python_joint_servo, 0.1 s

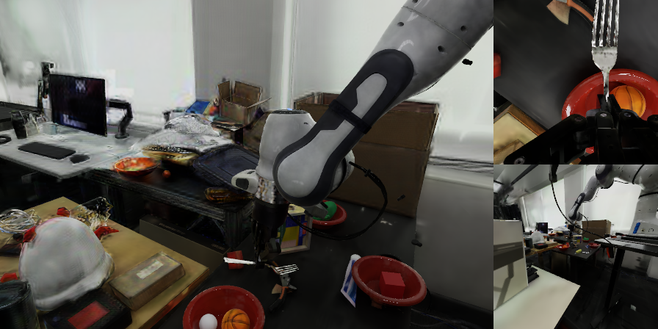R joints 8 53 7 -97 -2 156 -51, 656 186 143, 8 11 -99, -90 45 -2, 5. Camera 256 590 596, 69 -63 -36, -67 -74 1
arm.servo_j([0.133, 0.931, 0.125, -1.693, -0.033, 2.721, -0.896])
arm.gripper.move(0.005)

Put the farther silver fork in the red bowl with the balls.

arm.servo_j([0.140, 0.998, 0.172, -1.572, -0.005, 2.703, -0.861])
arm.gripper.move(0.000)
